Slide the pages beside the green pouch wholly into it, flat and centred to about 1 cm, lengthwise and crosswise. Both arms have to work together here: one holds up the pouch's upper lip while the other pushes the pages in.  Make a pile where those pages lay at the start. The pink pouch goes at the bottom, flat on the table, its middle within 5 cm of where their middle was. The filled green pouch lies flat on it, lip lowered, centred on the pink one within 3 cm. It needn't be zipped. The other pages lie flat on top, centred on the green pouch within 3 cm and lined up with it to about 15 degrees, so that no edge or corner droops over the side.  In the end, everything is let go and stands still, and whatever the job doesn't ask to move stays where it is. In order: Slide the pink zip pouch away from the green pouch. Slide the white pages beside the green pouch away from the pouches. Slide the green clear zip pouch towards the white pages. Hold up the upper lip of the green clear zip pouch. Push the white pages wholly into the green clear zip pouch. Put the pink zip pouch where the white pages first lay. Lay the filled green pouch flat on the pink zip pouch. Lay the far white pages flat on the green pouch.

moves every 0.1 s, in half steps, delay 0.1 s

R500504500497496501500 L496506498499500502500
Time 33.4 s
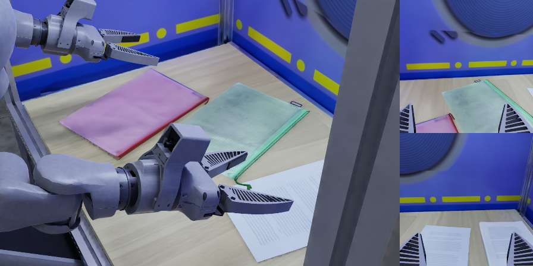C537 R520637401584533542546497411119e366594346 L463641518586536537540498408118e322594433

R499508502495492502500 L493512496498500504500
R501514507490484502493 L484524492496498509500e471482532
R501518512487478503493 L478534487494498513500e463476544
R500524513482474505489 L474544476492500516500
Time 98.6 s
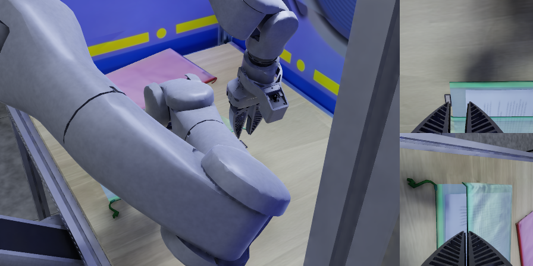C537 R459676456473580554463440570002e490591327 L517672481490596528409503459022e464546484

R501522489508500506499 L494438526498498499500
R503530490513500509499 L483444543e479434539
R503530486510502507499 L484458541498496499500e480442528
R501534485513502506499 L491470549497498496500
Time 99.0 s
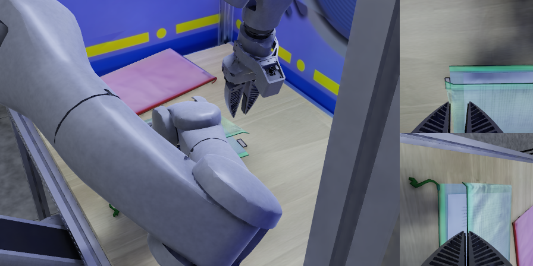C537 R459679455470575559465434566002e488590324 L514663486489596527410502457022e461537489

R500542487516500508499 L480484559496496498500
R499548484515500510499 L473490565496494498500
R500542487513500511499 L473492565496494498500
R497540487511500510499 L470492566494494499500e465468552
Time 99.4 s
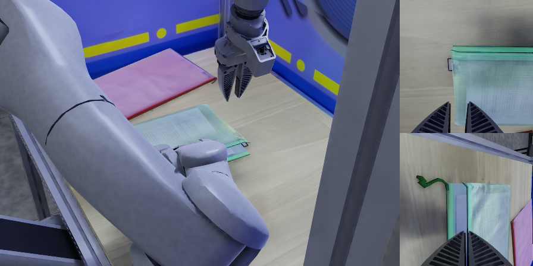C537 R460686454467566568469425558002e484592321 L510660497490596525411503455022e456532499

R495536491510500507499 L471492564494494499500e464466547
R494528495509500504499 L480484564495496496500
R494520495505500503499 L475488564495496497500
R495516496503500504499 L474492563494496499500
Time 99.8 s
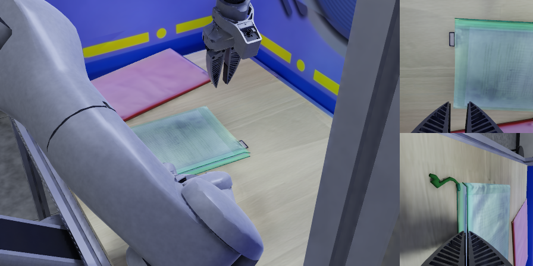C537 R460692452464559572472419552002e482594321 L502659512490597521413501451022e449526511

R498508499501500503514 L475490564496496498500
R495500502502498501510 L474490563496494498500
R492496503500498500508 L474490563495494497500
R496498500 L474490563495496497500
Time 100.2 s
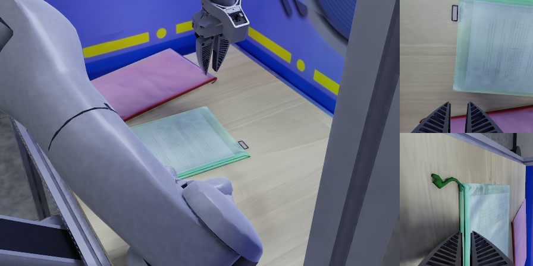C537 R460693453463558573473418551011e482595321 L497658524489598519414501448022e442524519

L474490563495496497500
L474490561494496499500
L474488561494496499500
L478488563495494497500
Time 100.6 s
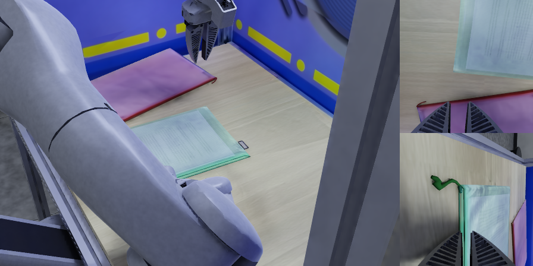C537 R459693453463558573472419551011e482595321 L490658537489598515416499446022e433523526

L478488563495494496500
L478490558497496496500
L482490549496496498500
L487490540
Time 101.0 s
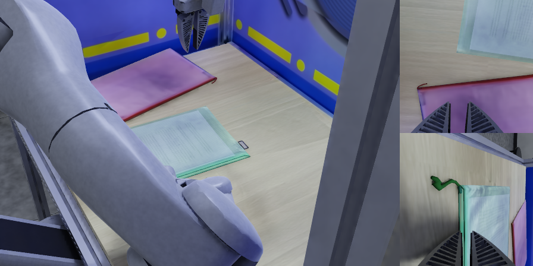C537 R459692453463558572472419551011e482595321 L485656550489599512418498443022e425522531

L490492533496498498500
L492494525
L496494518
L497494514498498499500
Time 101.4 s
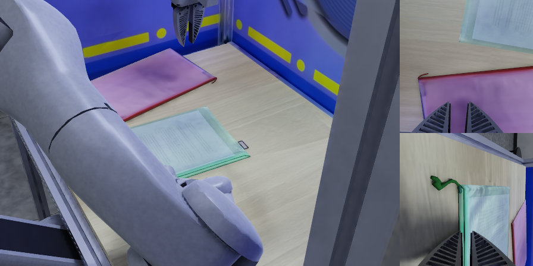C537 R459692453463558572472419551011e482595321 L482656555490599511419498442022e422522533

L497496514
L497496514
L497496512
L497496510
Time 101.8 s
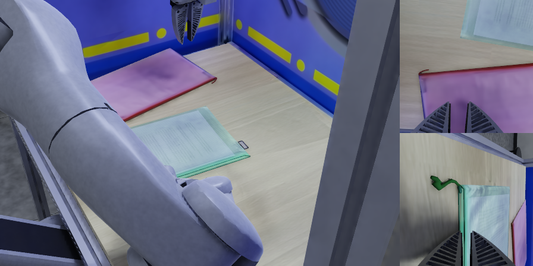C537 R459692453463558572472419551011e482595321 L481656557490599510419498441022e421522533

L497496510
L497496510498498499500
L498496508
L500496504e503490495
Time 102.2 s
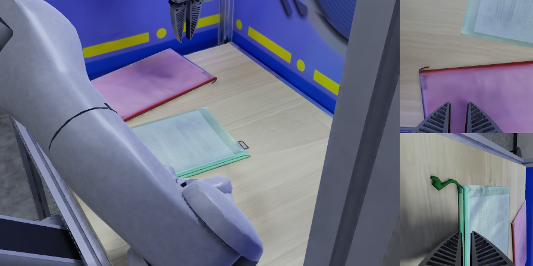C537 R459692453463558572472419551011e482595321 L481655559490599510420498440022e420522534

L502496501e504490493
L509492500
L507496499
L505496498
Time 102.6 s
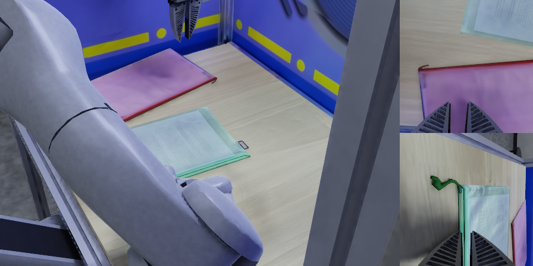C537 R459692453463558572472419551011e482595321 L480655560490599510420497440022e420521533

L503498499
hold
hold
hold
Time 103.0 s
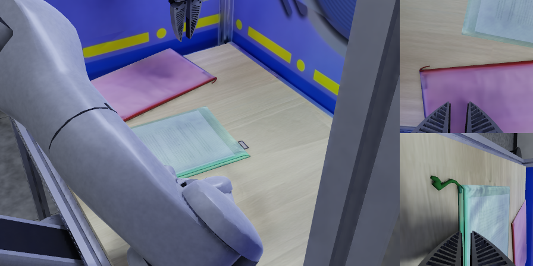C537 R459692453463558572472419551011e482595321 L481655559490599509420498440022e420521533

hold
R502496496
R504494493
R508478493
R511460496
R511462528501496498500
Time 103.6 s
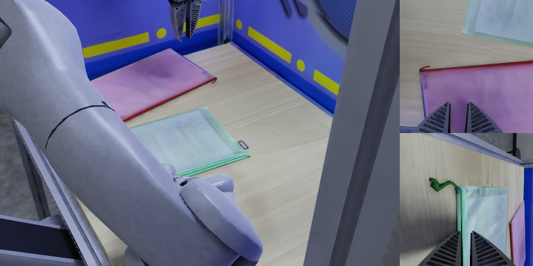C537 R460688452463558572473419551011e483594321 L481655559490599509420497440022e420521533

R509474558499494497500
R504482555499494497500
R502490559499494497500
R502496568498492499500
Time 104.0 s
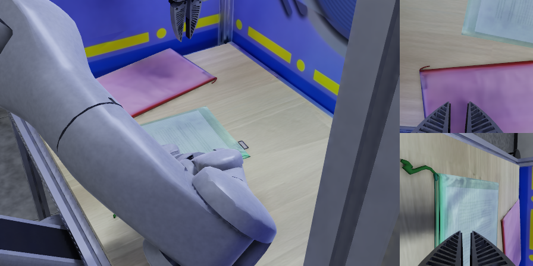C537 R461685460461559570470420552011e487595326 L481655559490599509420497440022e420521533

R501496579500492500500
R500496578501492498500
R500496578499492497500
R500494578499492497500e520532577
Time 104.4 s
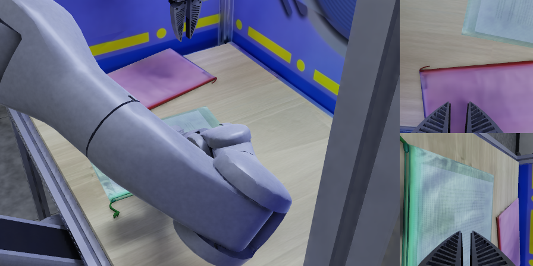C537 R462685474458561568468420551011e494600339 L481655559490599509420497440022e420521533

R501494579499490497500e516532581
R489502573497490501500
R489500573499492502500
R498494577500492500500
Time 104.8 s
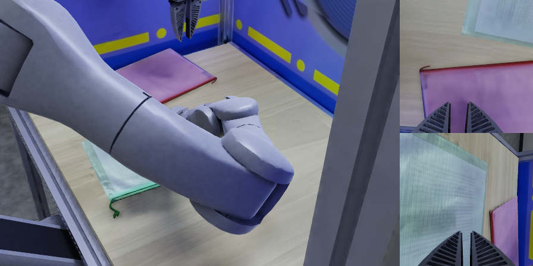C537 R462684489455562564464422550011e497605355 L481655559490599509420497440022e420521533

R501494579499492497500
R501494579499492497500
R499494580499492497500
R499494580499492497500
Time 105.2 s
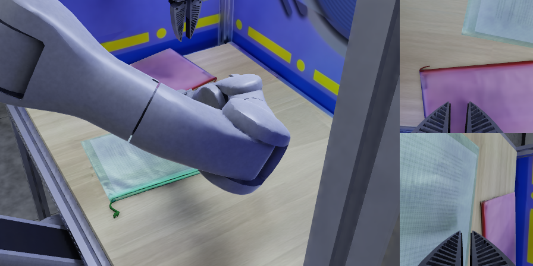C537 R463684505452563561460423550011e499606375 L481655559490599509420497440022e420521533

R496494576500492500500
R491498569500492500500
R488504556500494500500
R486504547e474504563
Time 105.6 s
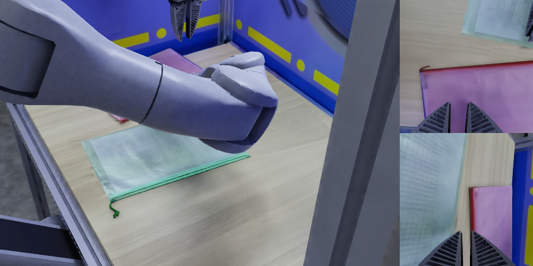C537 R463684517450564559458423548011e497605390 L481655559490599509420497440022e420521533

R490506535499496497500
R489508528
R492508516
R492508512
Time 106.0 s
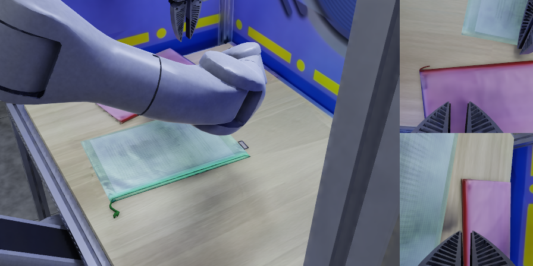C537 R462684524450564558457424548011e493605399 L481655559490599509420497440022e420521533

R491510509
R491510509
R492512507
R490512506
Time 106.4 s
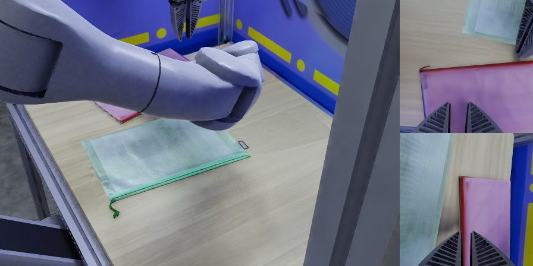C537 R461685526450565558457424548011e491605402 L481655559490599509420497440022e420521533

R488512505500498500500
R489512504
R490510502
R491508500
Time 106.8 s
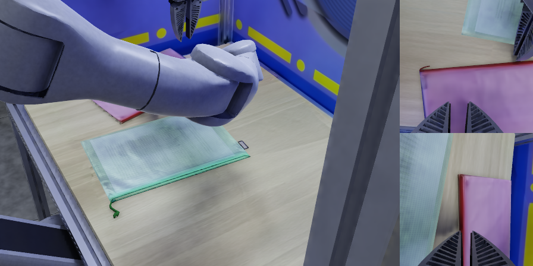C537 R461686528450564558456424547011e490605404 L481655559490599509420497440022e420521533

R493508496
R493508496
R493508496
R494508495
R496506498
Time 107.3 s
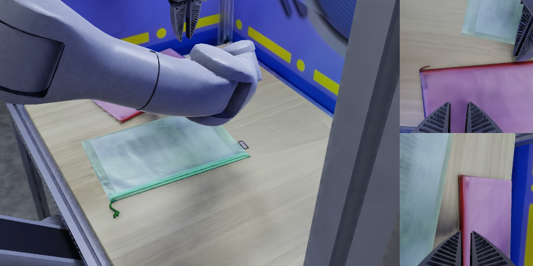C537 R460687527450565557456424547011e490605404 L481655559490599509420497440022e420521533

Re495500506
hold
hold
hold
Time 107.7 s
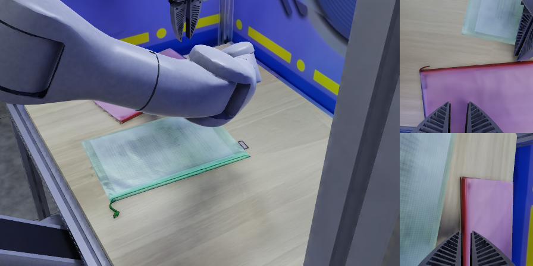C537 R460688527449565557456424548011e489606404 L481655559490599509420497440022e420521533

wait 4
R500504500
R500508500
R499506502
R500508500
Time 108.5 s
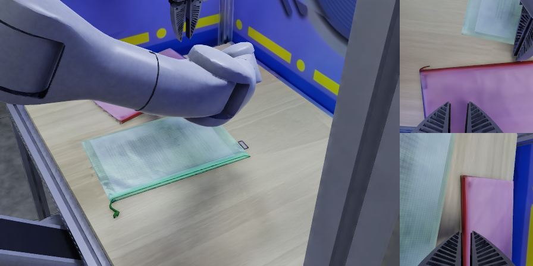C537 R460688527450565557456424547011e489606405 L481655559490599509420497440022e420521533

R498512499
R499514497
R496510498
R496512498
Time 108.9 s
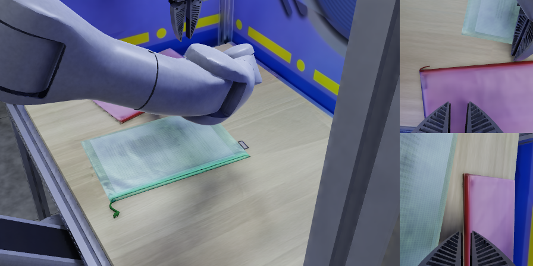C537 R461690528450564558456424547011e488606406 L481655559490599509420497440022e420521533

R499514497
R499512497
R496508498
R496506498
